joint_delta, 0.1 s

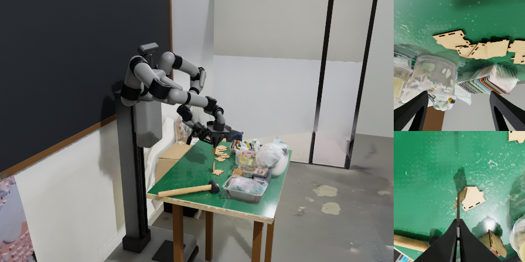R joints -71 35 -81 -101 -8 17 -77, 389 -54 143, -15 -6 -99, 74 65 -15, 2. L joints -54 50 -112 -128 -101 45 -76, 320 97 102, 68 15 -72, -37 92 -15, 66. Camera 873 -1652 832, -32 88 -34, 94 34 0

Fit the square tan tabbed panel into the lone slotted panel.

R498515499501476450513498 L500533523481560486535501
